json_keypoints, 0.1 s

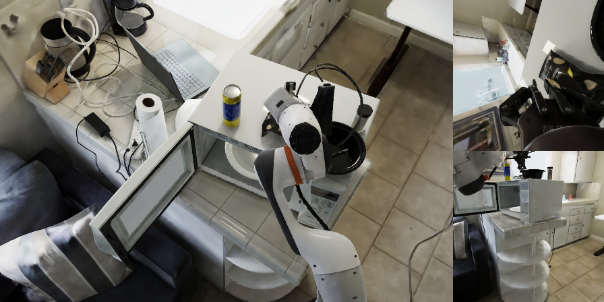R 870 46 403, 80 18 -57, -55 -15 -82, 26. Camera 79 33 1322, 52 13 -84, 24 -97 0
{"arm": {"points": [774.0, 24.4, 471.8, 882.6, 49.1, 421.8, 857.3, 42.0, 384.3]}}

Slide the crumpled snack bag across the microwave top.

{"arm": {"points": [780.5, 12.7, 473.5, 888.4, 40.8, 423.6, 862.8, 34.2, 385.8]}}
